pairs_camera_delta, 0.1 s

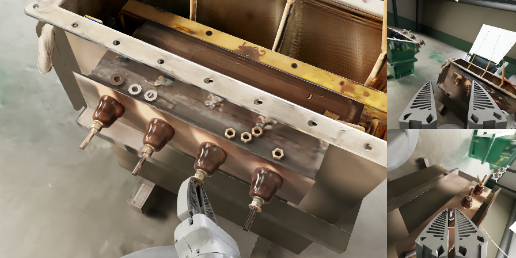R 0 103 706, -12 -52 85, -63 -62 -47, 16. L -289 96 467, 9 -64 77, 95 -19 -26, 119. Camera 1433, 0 -47 -88

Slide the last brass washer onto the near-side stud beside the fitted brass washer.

R: position x=+0 y=+0 z=+0 grip=-3 | L: grip=-1
